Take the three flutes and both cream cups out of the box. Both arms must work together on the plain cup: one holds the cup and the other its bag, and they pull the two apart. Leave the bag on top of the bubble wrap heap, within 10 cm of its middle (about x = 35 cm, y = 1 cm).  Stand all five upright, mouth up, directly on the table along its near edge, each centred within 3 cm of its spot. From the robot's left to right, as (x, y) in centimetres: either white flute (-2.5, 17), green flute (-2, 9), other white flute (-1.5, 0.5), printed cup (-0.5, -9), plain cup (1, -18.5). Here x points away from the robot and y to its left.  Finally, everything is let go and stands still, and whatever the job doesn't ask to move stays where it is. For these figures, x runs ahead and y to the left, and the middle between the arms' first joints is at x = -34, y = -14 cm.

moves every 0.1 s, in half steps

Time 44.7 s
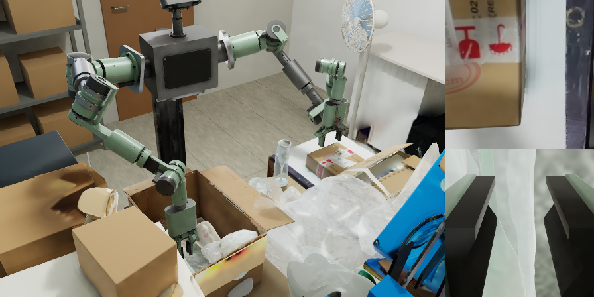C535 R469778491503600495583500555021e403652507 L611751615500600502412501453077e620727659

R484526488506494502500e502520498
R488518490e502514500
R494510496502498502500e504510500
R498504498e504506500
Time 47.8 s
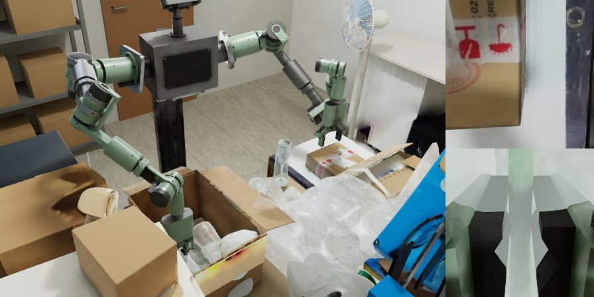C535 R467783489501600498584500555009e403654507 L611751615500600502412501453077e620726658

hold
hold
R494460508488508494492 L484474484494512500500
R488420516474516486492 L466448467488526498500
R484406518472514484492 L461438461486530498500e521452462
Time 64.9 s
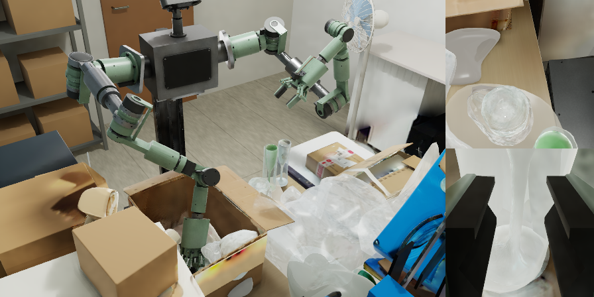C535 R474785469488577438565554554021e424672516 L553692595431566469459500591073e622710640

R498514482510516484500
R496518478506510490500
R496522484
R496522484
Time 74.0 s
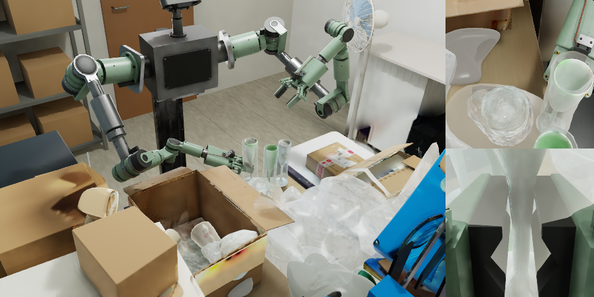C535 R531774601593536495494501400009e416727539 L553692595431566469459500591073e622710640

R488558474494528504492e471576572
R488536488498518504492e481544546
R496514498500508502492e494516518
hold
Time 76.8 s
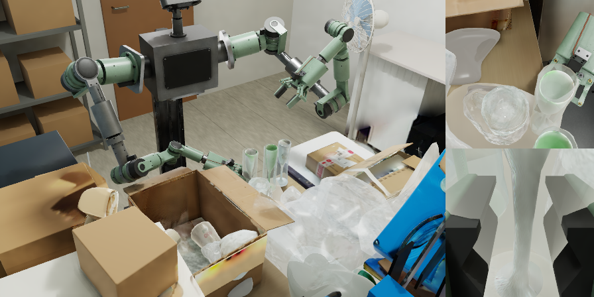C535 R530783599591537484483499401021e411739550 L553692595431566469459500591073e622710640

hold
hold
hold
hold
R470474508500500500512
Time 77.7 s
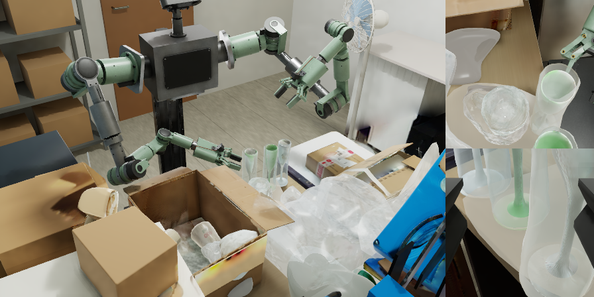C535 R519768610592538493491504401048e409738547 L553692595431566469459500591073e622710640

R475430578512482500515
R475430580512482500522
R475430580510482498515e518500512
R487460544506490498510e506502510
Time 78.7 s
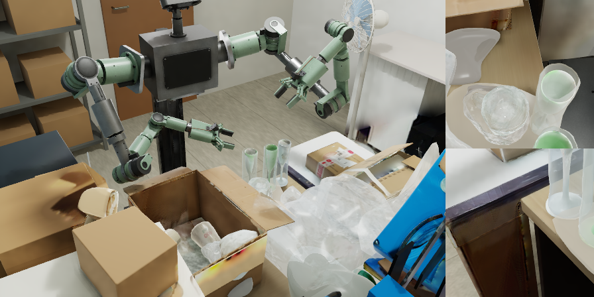C535 R515753627593536508504511401072e413735547 L553692595431566469459500591073e622710640

R510476486492494486500e517464464
R512462480486490480500e523446448
R512452476480486476500e531428438
R512444474478482472500e535406431
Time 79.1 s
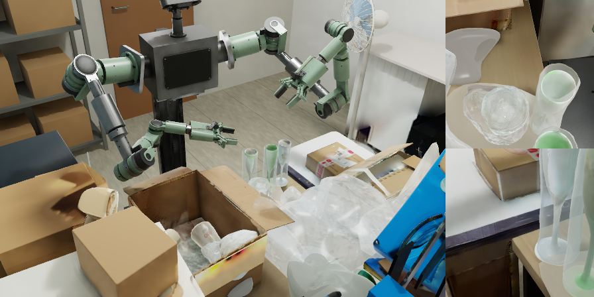C535 R517744623597522513514500401072e419722537 L553692595431566469459500591073e622710640

R506444474474478470500e535386429
R498444472470472470500e533366429
R488450470466466473500e527346430
R481458462462464477500e521330440
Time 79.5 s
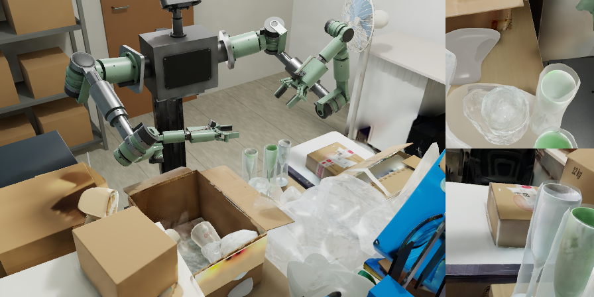C535 R515734617594507532533475409072e425693523 L553692595431566469459500591073e622710640

R473470452460464483500e513322454
R465482437456464489500e500312468
R459490417452466495500e488306484
R458494393450470503500e472308498
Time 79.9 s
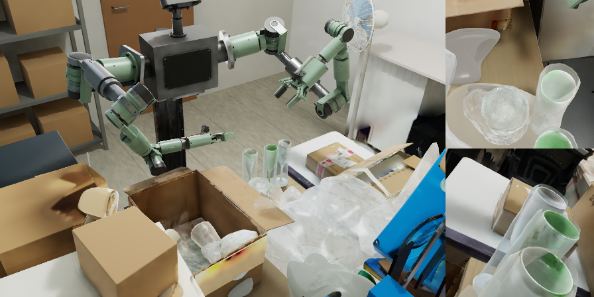C535 R507731602584516553552448433072e424654517 L553692595431566469459500591073e622710640

R456494373450478507500e460316513
R454488353448486509500e452328527
R454480343450492513500e441342537
R457468335454498513500e435360543
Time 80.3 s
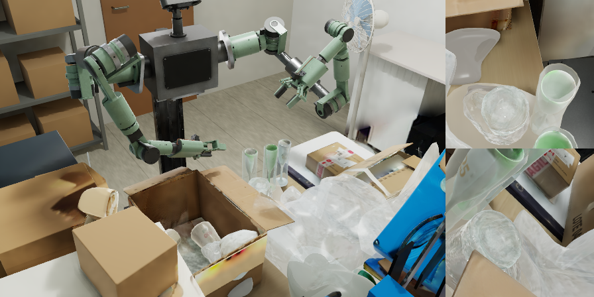C535 R497729570576543550564434460072e414619522 L553692595431566469459500591073e622710640

R457458337456502511500e435378547
R458450349462508509500e437398549
R460448369468510508500e441418545
R466452393474508506500e449438537
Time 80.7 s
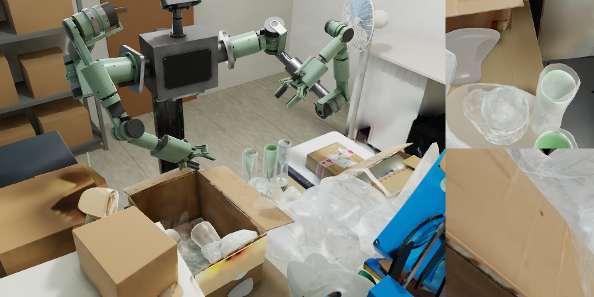C535 R488719540574559532567431474072e402599531 L553692595431566469459500591073e622710640

R473462422482506504500e464458527
R485476456490504502500e478476518
R494492486e492490508
hold
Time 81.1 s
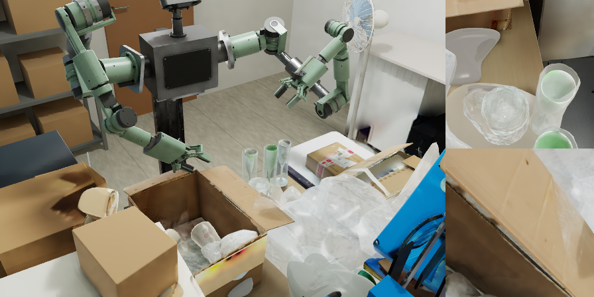C535 R485715531574562526568430477072e398595534 L553692595431566469459500591073e622710640

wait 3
R500518496496498502500e506506496
R498564486486490510500e526528480
R498618472474478518500e547556463
R499660460464468519500e561586449
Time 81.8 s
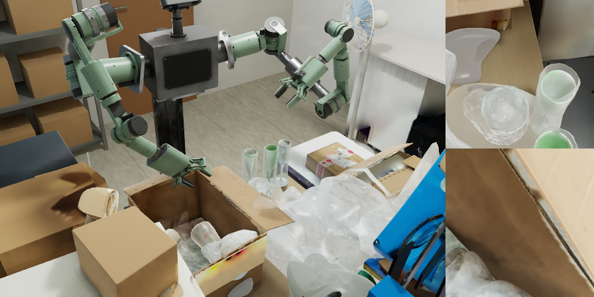C535 R485732526565572524575434496072e404603529 L553692595431566469459500591073e622710640

R503684452458464517500e565610443
R509686448456464515500e561620449
R515676450458464511500e555626455
R517650456462468505500e543616467
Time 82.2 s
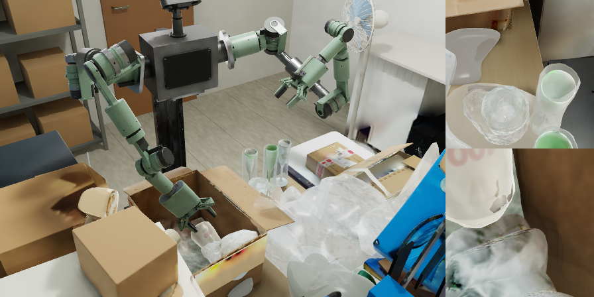C535 R488770514552584513576447537072e416626519 L553692595431566469459500591073e622710640

R516614468472476504500e528594478
R512568484484488502500e516558488
R504528496494496500500e506524496
R498506502
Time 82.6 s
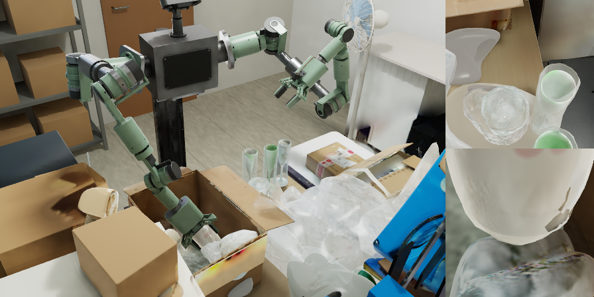C535 R489783511550586509573452549072e420638516 L553692595431566469459500591073e622710640

hold
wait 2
R506510502
R512520504
R514524506
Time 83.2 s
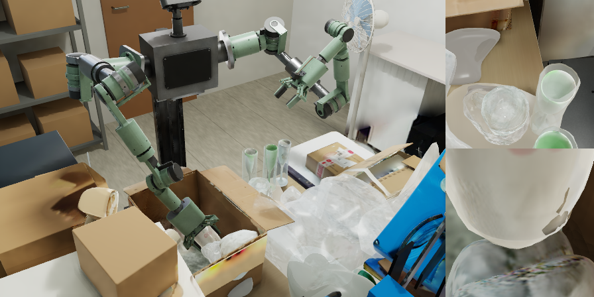C535 R491785511551586508573452549072e421640516 L553692595431566469459500591073e622710640

R508516506
R508516504
R512520502
R514524504
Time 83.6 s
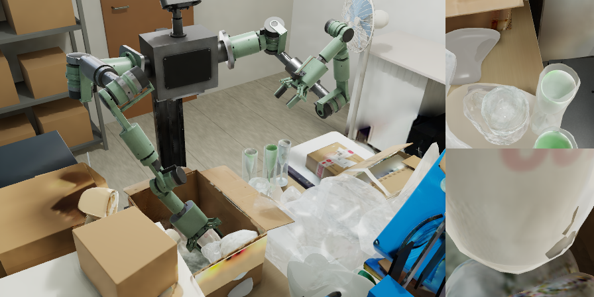C535 R493789512551586508573452549072e423644517 L553692595431566469459500591073e622710640

R508516502
R508516502
R512520502
R512520504
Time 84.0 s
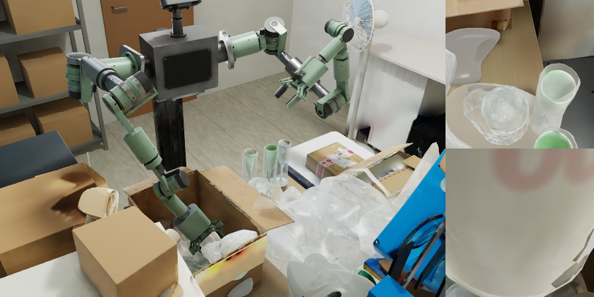C535 R496793512551586508573452549072e425648517 L553692595431566469459500591073e622710640

R508516504
R504508502
hold
R500500500500500500480
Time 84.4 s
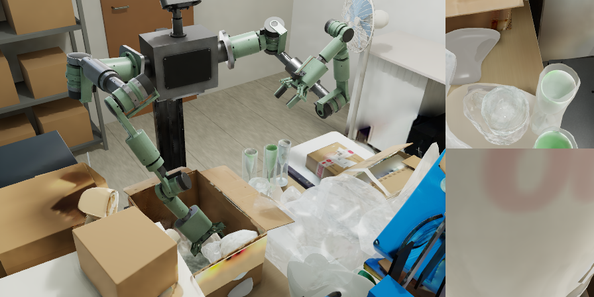C535 R497794513551586508573452549070e426650517 L553692595431566469459500591073e622710640

R500500500500500500480
R500500500500500500486
R500500500500500500489
R500500500500500500489
R500500500500500500489
R488462496
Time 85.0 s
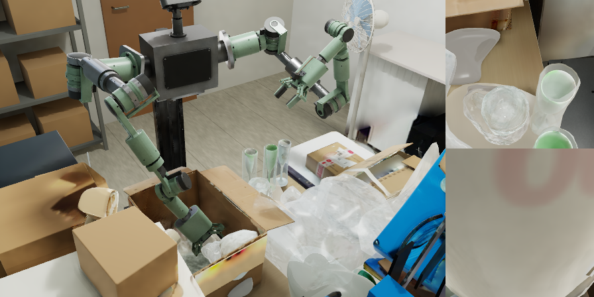C535 R496793514550586509573452549064e426649518 L553692595431566469459500591073e622710640

R476424492
R486448492
R498486496
hold
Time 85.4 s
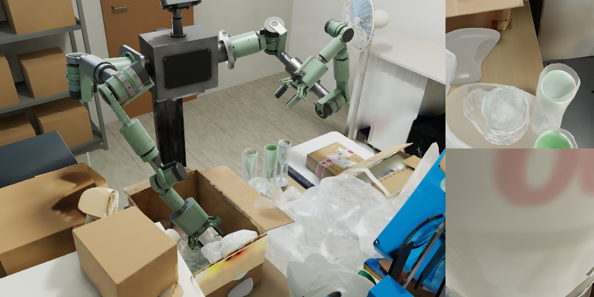C535 R494785511551586508573452549064e423640518 L553692595431566469459500591073e622710640

hold
hold
R486454496508500506490
R474408492514500510490
R478392496516500508490
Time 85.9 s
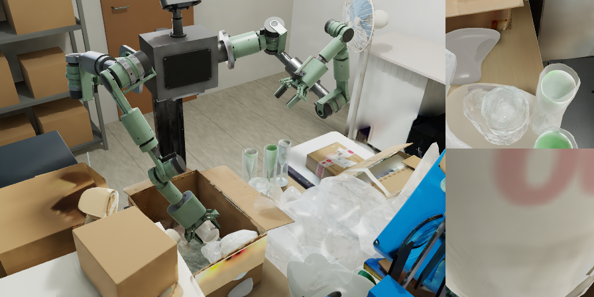C535 R490773512546587515576452544064e423630522 L553692595431566469459500591073e622710640

R480394508518502506490
R488398526520510494490
R495402540522518484490
R497404546524522484490
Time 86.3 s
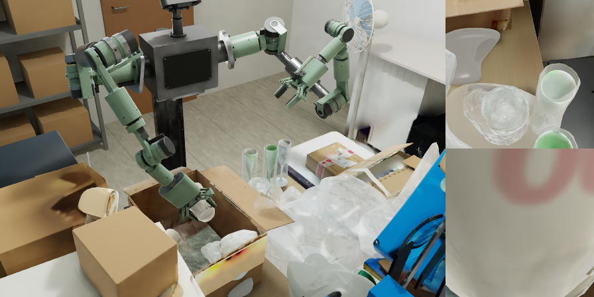C535 R487752519552582525576442529064e414616524 L553692595431566469459500591073e622710640

R499404552526524484490
R499404554526522482490
R497406550524522482490
R497404550526522484490
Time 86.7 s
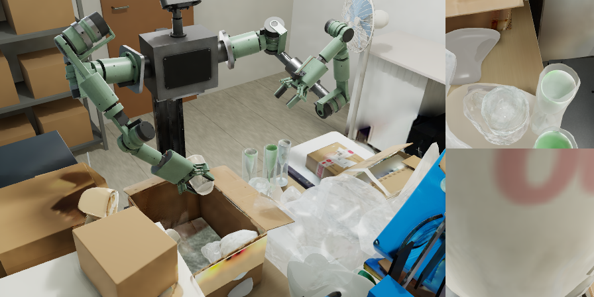C535 R487732531566569529571430503064e396607523 L553692595431566469459500591073e622710640

R499404552526522484490
R499406552524522482490
R497404554526522482490
R500444528514514490490
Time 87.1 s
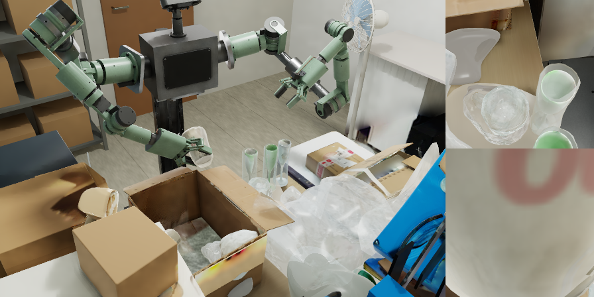C535 R486713541578555529561424479064e378602523 L553692595431566469459500591073e622710640

R500486504
hold
hold
hold
R500504508504498500490e508502498
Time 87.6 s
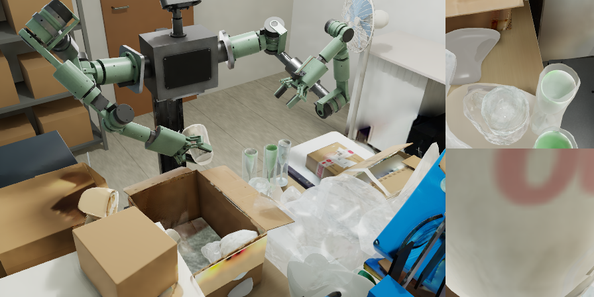C535 R487712542579554529560423478064e377603523 L553692595431566469459500591073e622710640

R497518534514498504490e522510492
R495536566526498506490e540524485
R493548596538498509490e558540475
R490554616550500513490e570556471
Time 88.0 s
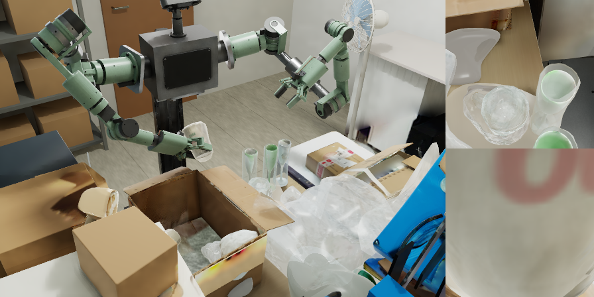C535 R486720558576550542564433463064e386609519 L553692595431566469459500591073e622710640

R490552630558502513490e583574467
R492546634564506513490e589594467
R496540628568512515490e590612471
R500540618570518517490e590630477
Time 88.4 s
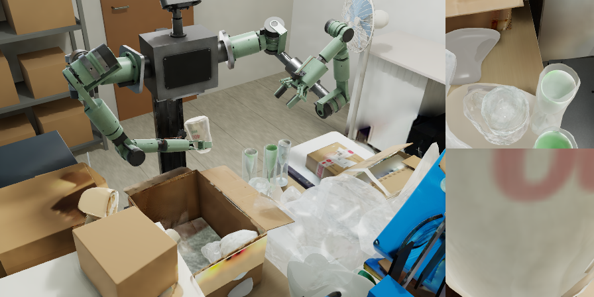C535 R485729585575532557566466433064e405630513 L553692595431566469459500591073e622710640

R504542604570526519490e586648485
R507546586566532521490e576660497
R505556568560536523490e564664511
R499570554552540527490e552666523
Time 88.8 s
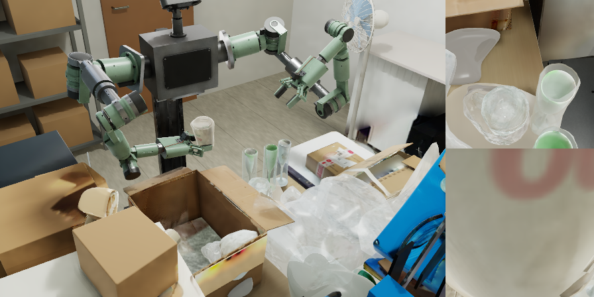C535 R486739602585519548547512413064e420664513 L553692595431566469459500591073e622710640

R491584546546540531490e539664535
R481590542539538533490e527656544
R471588540532534530490e517640552
R463586539524530530490e509626554
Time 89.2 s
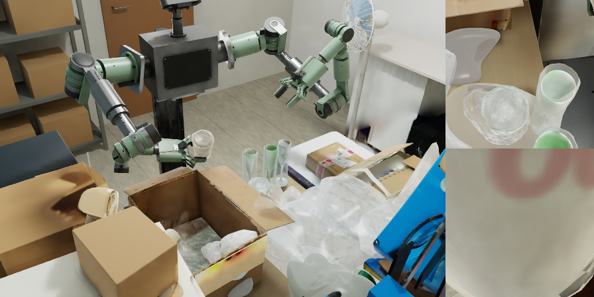C535 R482758610591529530516543411064e426694522 L553692595431566469459500591073e622710640

R459576537518524528490e503604552
R460564531512518524490e499582546
R470544524508514516490e497560536
R482524516506508510490e498534522
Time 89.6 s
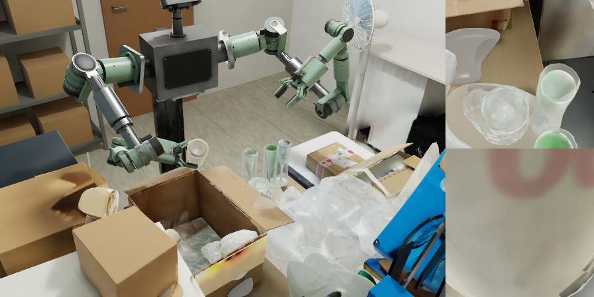C535 R475769616589540521497551414063e426711531 L553692595431566469459500591073e622710640

R492508508e500510508
R498502500
hold
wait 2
R512502500496500496490e496508502
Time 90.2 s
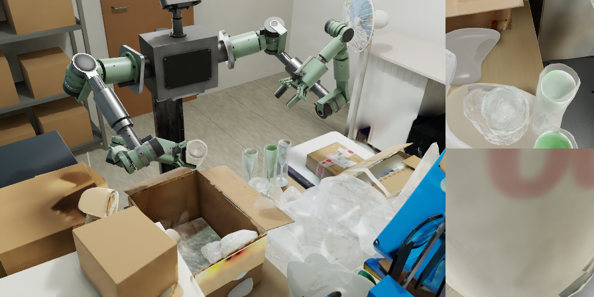C535 R475770617589541520496551414063e425713532 L553692595431566469459500591073e622710640

R544512499490504490490e482528508
R582524487480512484490e466550515
R609538468470518482490e452566525
R619552440464522485490e442572529
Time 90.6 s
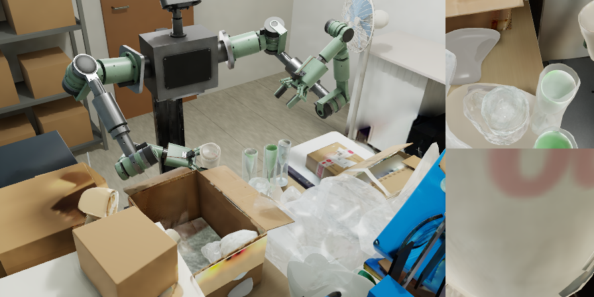C535 R494776612594532505493534406063e418723536 L553692595431566469459500591073e622710640

R615568408460528491490e437574535
R594578383458530499490e437570541
R564582379462528507490e443558537
R536572393470524510490e456542531
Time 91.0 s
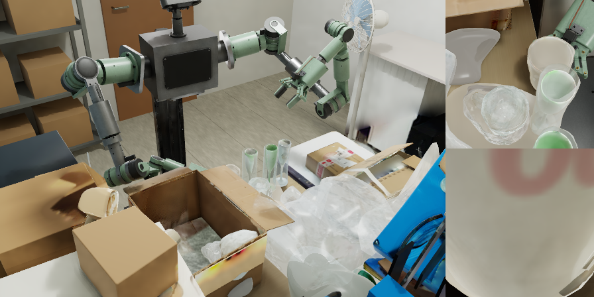C535 R512792588592530476474505404063e406736543 L553692595431566469459500591073e622710640

R513548432484514508490e472526520
R502520476496506504490e488508506
R500504494
hold
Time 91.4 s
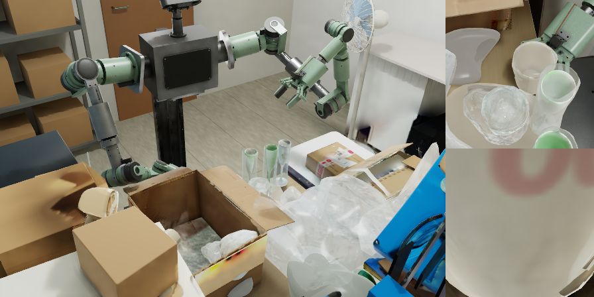C535 R513797582590531471470499405063e403739545 L553692595431566469459500591073e622710640

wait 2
R500502500
R500504500
R500504500
R500504502
R500506500
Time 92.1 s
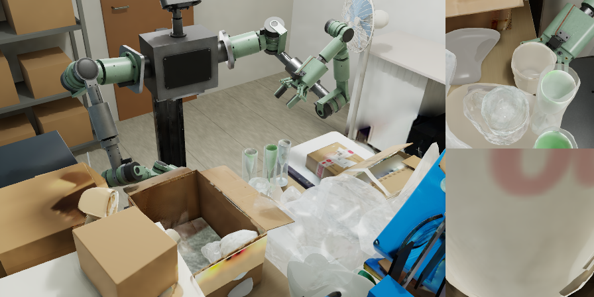C535 R513798582590531471469499405063e403739546 L553692595431566469459500591073e622710640

R500506500
R500504500
R500504502
R498506502
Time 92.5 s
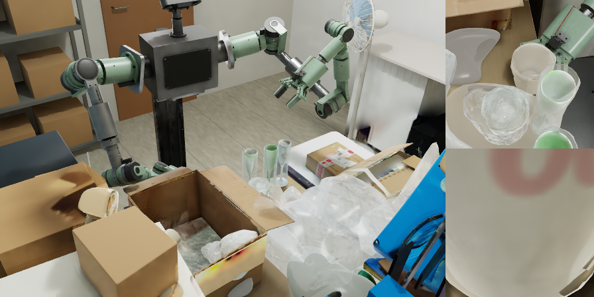C535 R513798581590531470469499405063e403739546 L553692595431566469459500591073e622710640

R500506500
R500506500
R500500500
R500500500
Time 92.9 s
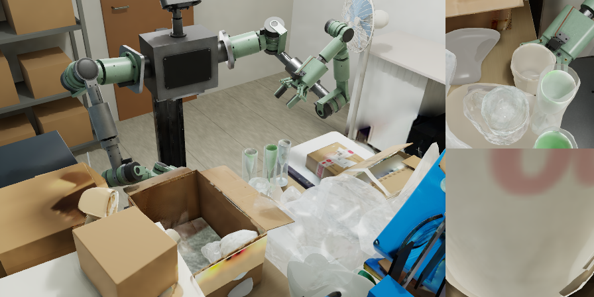C535 R513798582591530470469499405063e403740546 L553692595431566469459500591073e622710640

hold
hold
R500502500500500500514
R500502500500500500513
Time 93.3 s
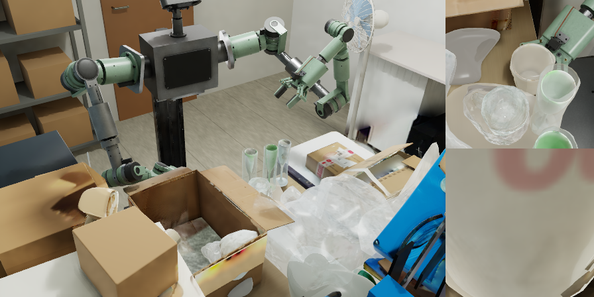C535 R513799582591531471469499405068e403740546 L553692595431566469459500591073e622710640

R500500500500500500510
R500500500
hold
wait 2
R474474510
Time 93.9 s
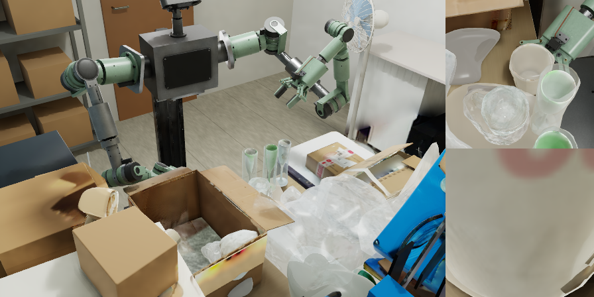C535 R512798582591531471469499405074e402740546 L553692595431566469459500591073e622710640

R448448517
R442442523
R444442525502500502500
R459438549508494508500
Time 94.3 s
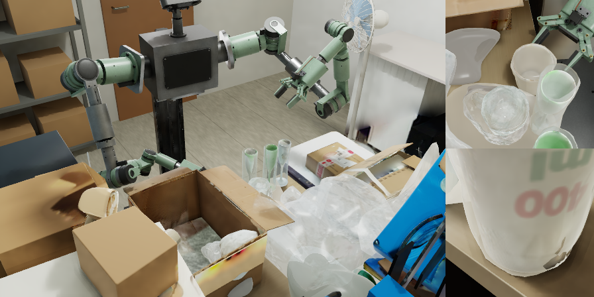C535 R501785589590533472471500404074e398739543 L553692595431566469459500591073e622710640

R473434572514490512500
R479432578516488512500
R479428582516488512500
R479430580516490514500
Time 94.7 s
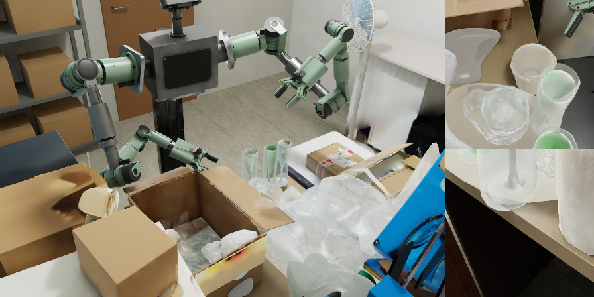C535 R495771606588545484479507403074e402739545 L553692595431566469459500591073e622710640

R481432582516488514500
R489460548510494508500
R498490512
hold
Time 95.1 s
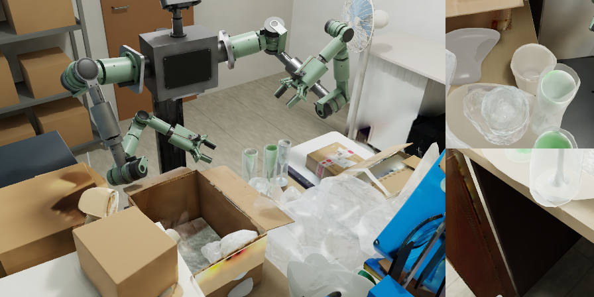C535 R493763614586549490482512402074e407740550 L553692595431566469459500591073e622710640

hold
hold
R502496500500498498500e500496494
R510488500502496494500e506486482
R520480502504494490500e516472470
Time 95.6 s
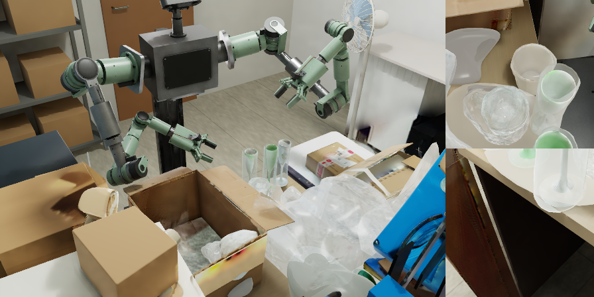C535 R495762614588547492484514402074e408738547 L553692595431566469459500591073e622710640

R528468502504490486500e525458458
R532460504504484484500e529442444
R532454506506480482500e533426435
R530450508506478484500e535410431
